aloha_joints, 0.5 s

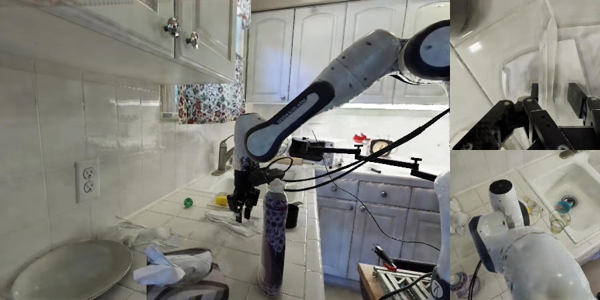R joints -7 10 -10 -124 4 135 16, 534 -161 230, 0 0 -100, 59 81 0, 33. Camera 449 572 575, 20 -97 -16, -98 -21 3
[-0.125, 0.168, -0.174, -2.171, 0.062, 2.350, 0.278, 0.40]

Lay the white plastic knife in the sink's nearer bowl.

[-0.129, 0.189, -0.171, -2.198, 0.076, 2.398, 0.250, 0.41]
